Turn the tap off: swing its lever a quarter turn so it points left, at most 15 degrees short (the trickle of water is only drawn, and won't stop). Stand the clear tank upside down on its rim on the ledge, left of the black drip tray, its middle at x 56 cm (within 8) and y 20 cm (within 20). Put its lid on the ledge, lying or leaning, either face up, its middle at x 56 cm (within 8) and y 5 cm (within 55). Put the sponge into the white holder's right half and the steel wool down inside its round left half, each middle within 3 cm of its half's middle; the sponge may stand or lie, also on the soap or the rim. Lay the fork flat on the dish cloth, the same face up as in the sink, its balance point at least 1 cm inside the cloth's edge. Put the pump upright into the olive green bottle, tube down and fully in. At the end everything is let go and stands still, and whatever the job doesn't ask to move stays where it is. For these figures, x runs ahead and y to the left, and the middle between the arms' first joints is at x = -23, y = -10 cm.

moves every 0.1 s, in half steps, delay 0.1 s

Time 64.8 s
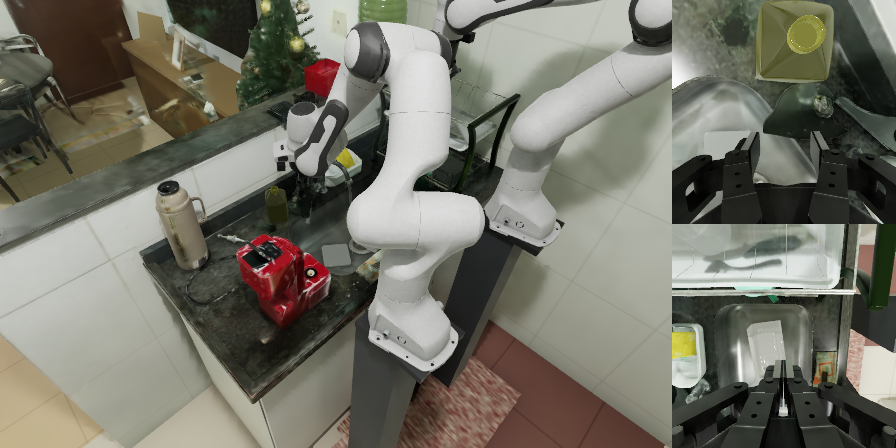C544 R579644544500600499569500428001e661556460 L468719520490598517481482596041e531580449

L474552584496494498500
L483538552
L489526529
L492516515
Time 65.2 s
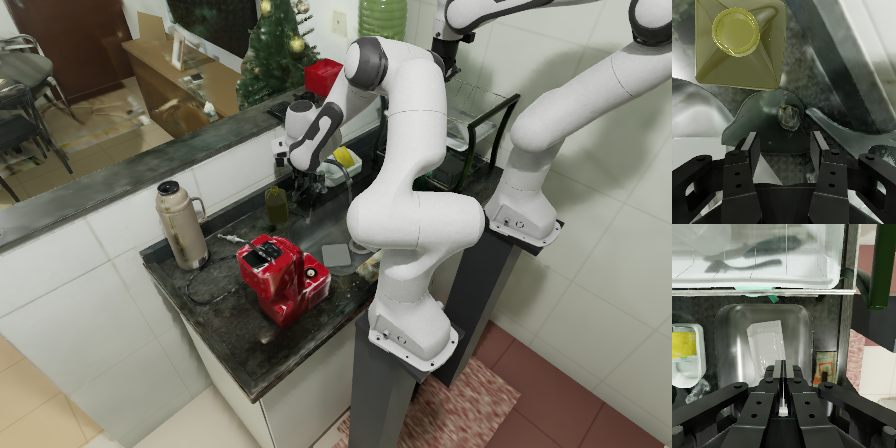C544 R579644544500600499569500428001e661556460 L466724529489598516479482596041e531588456

L496510507
L498508504497498494500
L499506501
L499506501
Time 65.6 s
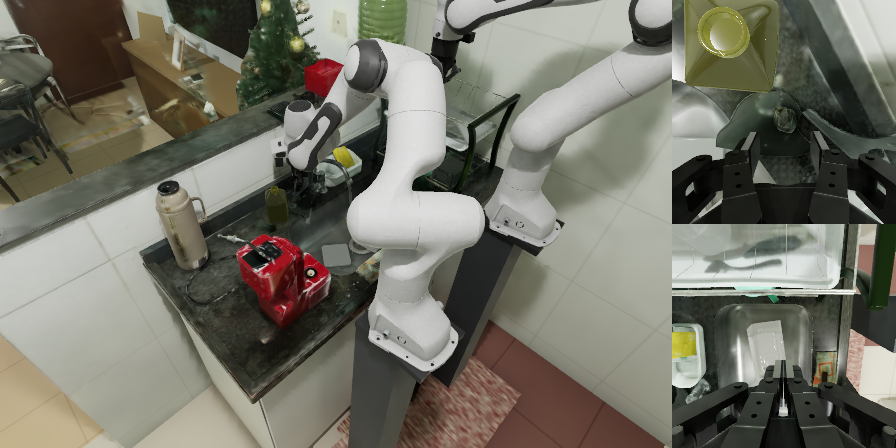C544 R579644544500600499569500428001e661556460 L465724530490598515478483596041e531590457

L499506501
hold
hold
hold
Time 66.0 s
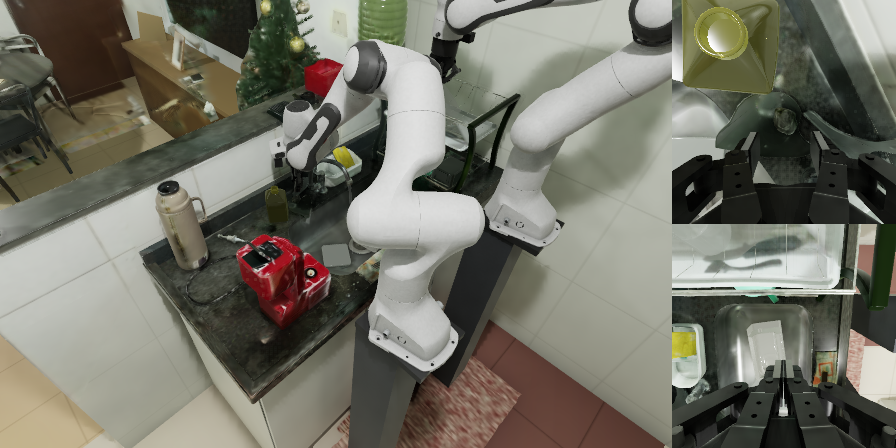C544 R579644544500600499569500428001e661556460 L465725530491599514478484596041e530591457

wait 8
L500526503
L498556504
L496574507
L491584508
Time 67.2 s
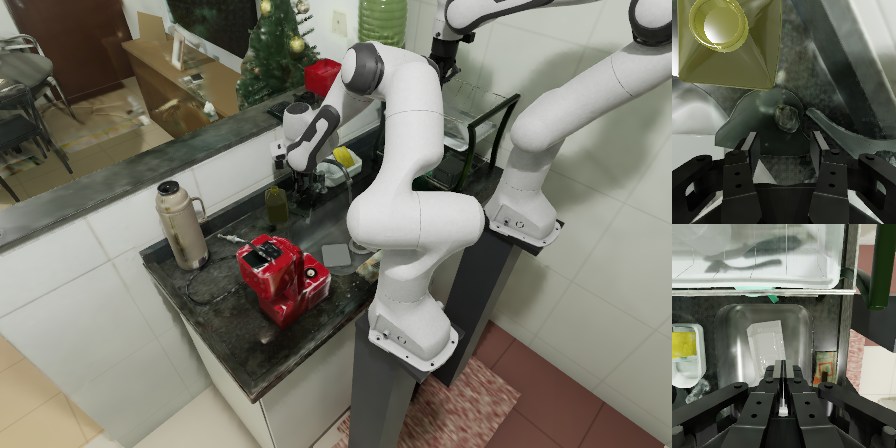C544 R579644544500600499569500428001e661556460 L466728530493599514477485596041e529593458

L487576512503500506500
L487564515504500507500
L487552518505500506500
L487544518504502504500
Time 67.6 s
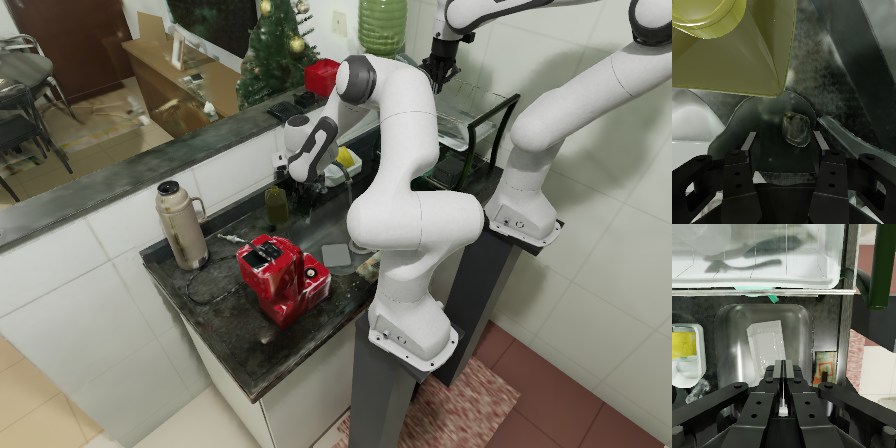C544 R579644544500600499569500428001e661556460 L466739530492599513477486596041e527600461

L487530515504502504500
L487518512504502504500
L488510511504502504500
L491506508504502504500
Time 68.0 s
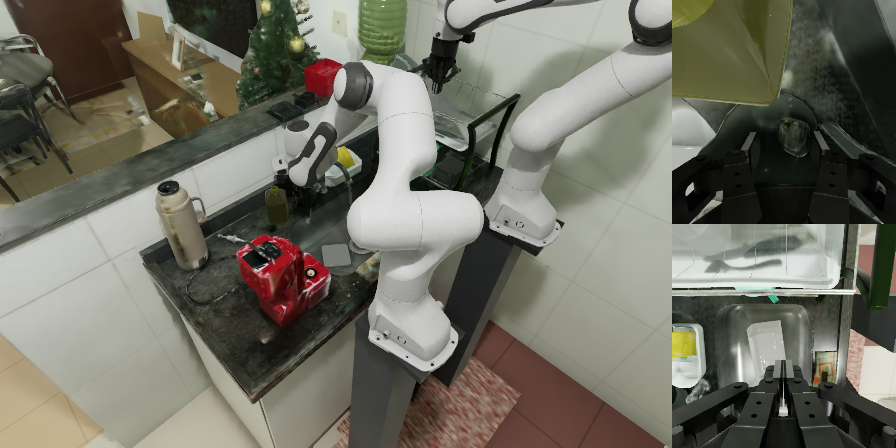C544 R579644544500600499569500428001e661556460 L465743531492599513477485596041e526603462

L493506507504502504500
L494506505
L496504501
hold
